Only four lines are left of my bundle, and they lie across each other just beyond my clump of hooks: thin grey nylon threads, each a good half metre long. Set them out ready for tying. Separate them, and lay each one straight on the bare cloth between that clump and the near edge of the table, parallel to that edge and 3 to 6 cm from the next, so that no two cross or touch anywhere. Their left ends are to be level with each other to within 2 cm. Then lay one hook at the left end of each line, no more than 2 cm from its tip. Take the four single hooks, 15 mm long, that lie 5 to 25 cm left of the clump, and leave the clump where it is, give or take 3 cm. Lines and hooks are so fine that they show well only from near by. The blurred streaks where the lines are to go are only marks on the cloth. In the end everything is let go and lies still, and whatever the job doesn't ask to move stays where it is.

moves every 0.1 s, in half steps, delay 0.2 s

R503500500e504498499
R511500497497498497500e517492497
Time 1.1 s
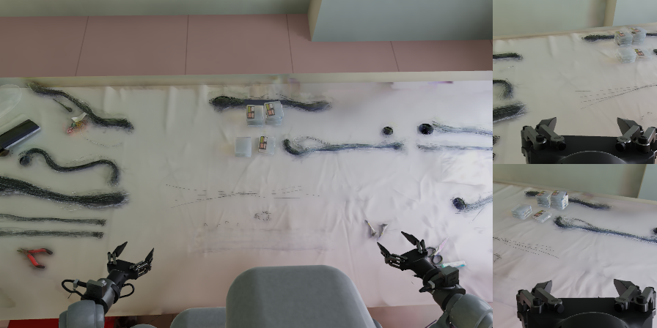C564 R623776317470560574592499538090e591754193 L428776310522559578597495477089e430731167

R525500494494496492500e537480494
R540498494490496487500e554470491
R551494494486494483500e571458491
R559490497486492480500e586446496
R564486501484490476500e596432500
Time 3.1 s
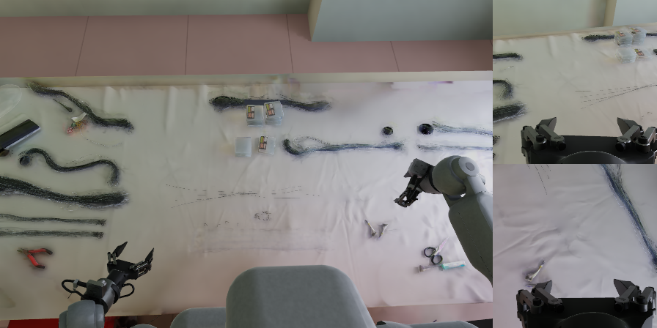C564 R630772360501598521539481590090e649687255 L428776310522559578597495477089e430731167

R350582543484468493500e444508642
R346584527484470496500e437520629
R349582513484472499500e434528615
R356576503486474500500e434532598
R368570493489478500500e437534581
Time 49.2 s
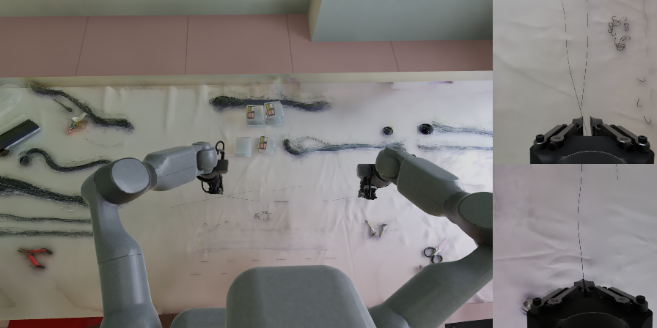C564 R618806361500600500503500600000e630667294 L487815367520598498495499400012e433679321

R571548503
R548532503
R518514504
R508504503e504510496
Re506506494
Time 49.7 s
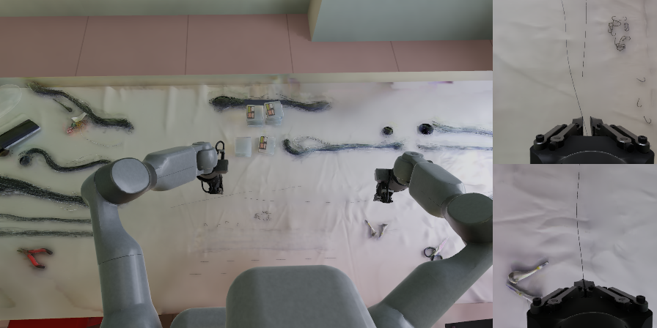C564 R633816361501600499506501600000e630675296 L487815367520598498495499400012e433679321

hold
hold
hold
hold
hold
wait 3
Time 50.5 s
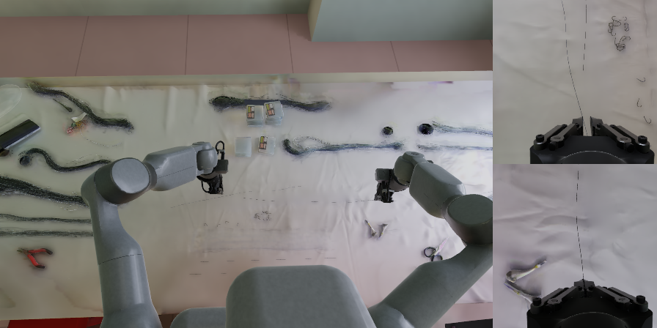C564 R633816362501600499506501600000e630676296 L487815367520598498495499400012e435680321

L510506499500502500500
L523512497
L551524497499506499500
L571532497499506499500e537550511
L583538498500506500500e542560508
L588542497501506499500
L576540497500506497500
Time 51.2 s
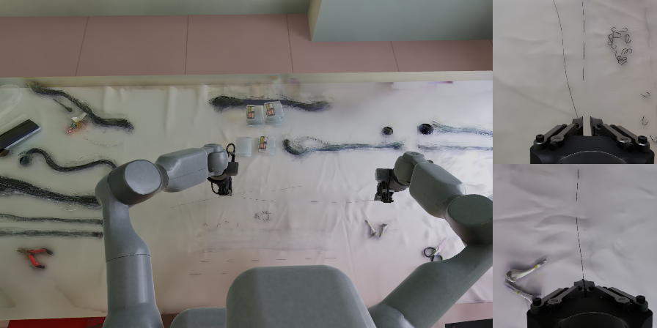C564 R633816362501600499506501600000e631676296 L501822367521598497490499400012e442688322

L557538500
L530526504
L516516501e499536496
L504512501e486534494
L504512499
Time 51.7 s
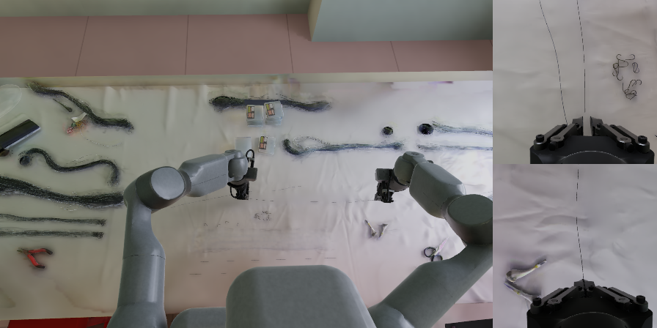C564 R633816362501600499506501600000e631676296 L511829367521598497487500401012e450697323

L501510499
L500508497
L500508497500502500488
L499510496500502503488e492522494
L500508494499502501495e489524494
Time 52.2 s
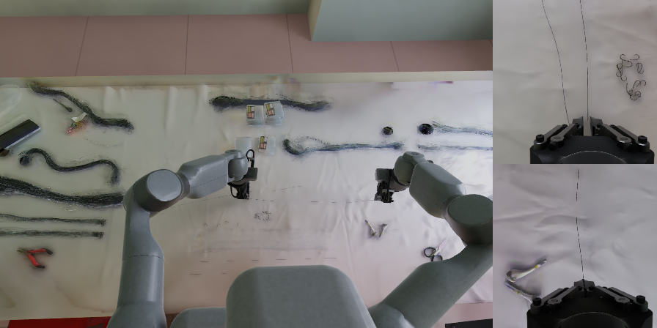C564 R633816362501600499506501600000e631676296 L512830367522597497488500401006e448701322

L504504493
L499492490
L496480490
L490458490
L487442490
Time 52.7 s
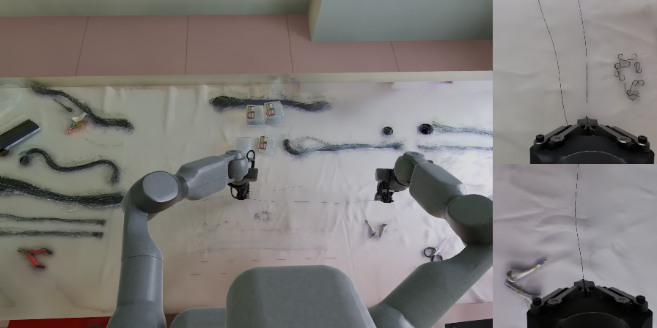C564 R633816362501600499506501600000e631676296 L511828365521598496487499401000e444701322

L491452489e459476496
L494468489e469490494
L497486492
L499494499
L499496504
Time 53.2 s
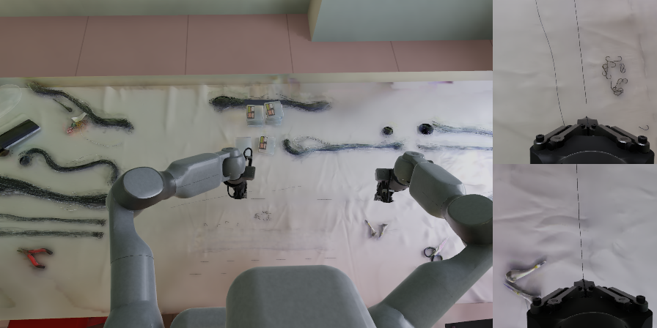C564 R633816362500600499506501600000e631676296 L509820363522598496487499401000e439696322

L499496504
hold
hold
hold
hold
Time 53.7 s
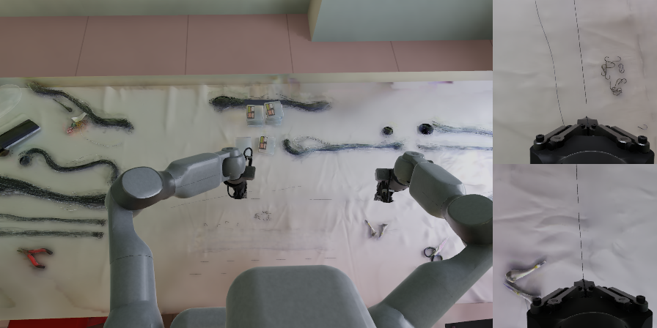C564 R633816362500600499506501600000e631676296 L509820363522598496487499401000e438696322

L494500497
L492502494
L492502497
L500500500
L500500500
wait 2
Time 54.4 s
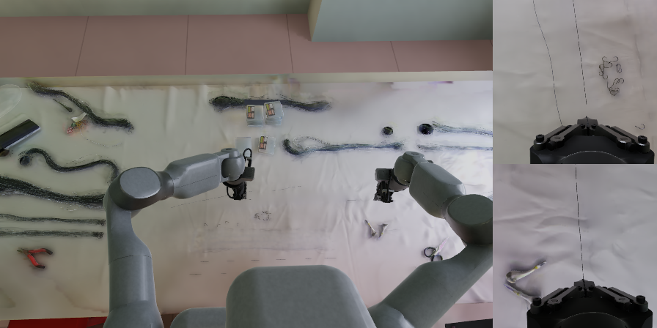C564 R633816362500600499506501600000e631676295 L509819362522598496487499401000e437695321

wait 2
R484496490 L487492490
R470490479 L476484476
R436482456 L449476449
R414478439 L431472425499498499500
R395486424500494503500 L415484407497494500500
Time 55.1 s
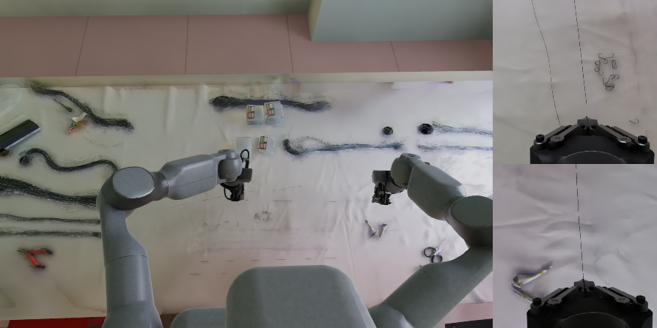C564 R628815357502600499506501600000e632674293 L504816358522598497488500401000e430692319

R394494420500492503500 L414494397499492501500e408460456
R395502413500492503500 L412504390497490500500e415462452
R394506411500492503500e517504475 L411506391497488500500
R399512414499492504500e510510487 L416514397497488500500
R409516424499492504500 L423518404499492501500e441480449
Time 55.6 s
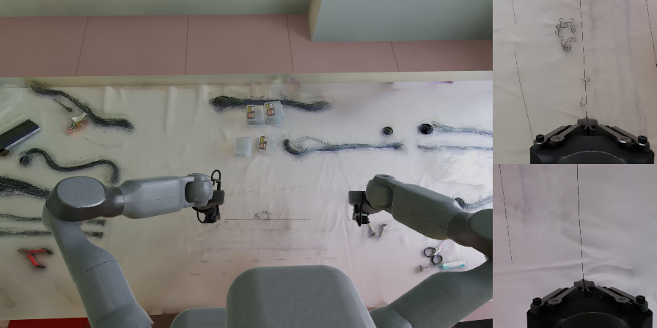C564 R604814337503600500502500600000e636670287 L480814336521598500498500400000e408684309

R432530438500494503500 L443530427499496501500e470484473
R450542453 L456540445497498500500
R466548460 L467548459
R472550466e475518540 L470550462
R482538476e473508538 L480538475e509504508
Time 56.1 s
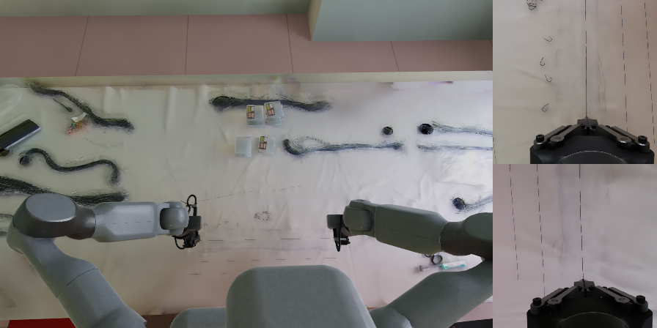C564 R590822324501600501498499600000e636674288 L466823320521598500502500400000e397683300

R489526483 L484526484e514494514
R496512493 L492512494
R497504497 L494506497
L497504500
L496502499
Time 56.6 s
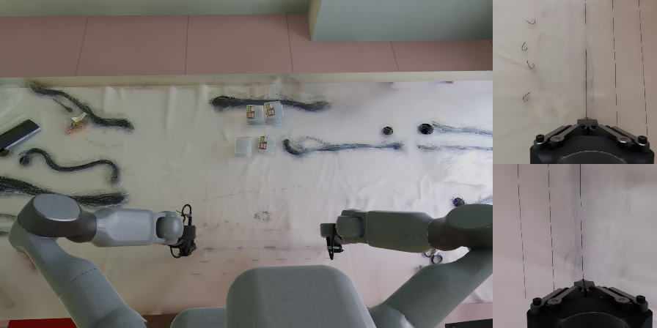C564 R587828321501600500498500600000e632676293 L463828316521598500502500400000e397685300

L496502499
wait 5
R500500500500500500514 L500502500500500500514
R500502500500500500513 L500502500500500500513
R499488501500500500510 L500488503500500500510
R496476501e490470507 L506472506
R489462528e479458516 L487458527e500452497
R485454552 L470452544e499442493
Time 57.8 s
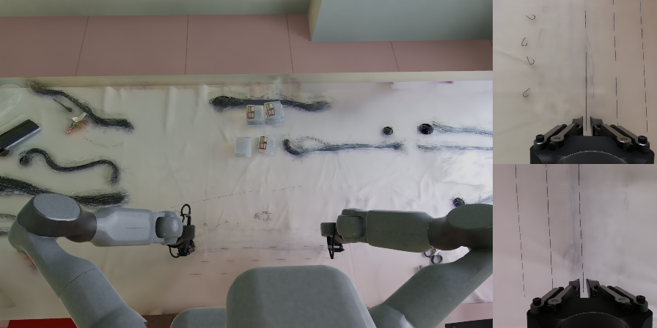C564 R588826321501600500499500600012e631675295 L462826317520598500502499400012e397682300

R475462593501494501500 L441460576
R468476617501494501500 L422474595
R465484634503494500500 L405484606
R462492632501494501500 L405484609
R463494633501494501500 L408484606504496501500
